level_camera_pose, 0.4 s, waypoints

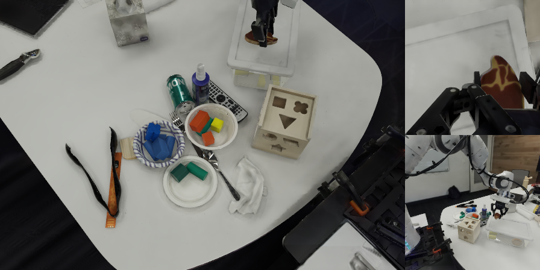R 188 732 686, 21 97 -15, -43 -4 -90, 51. Camera 918, 0 89 45, 100 0 0
R547683422521597485457496410051

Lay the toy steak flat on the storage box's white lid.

R548688430522596485460495408012
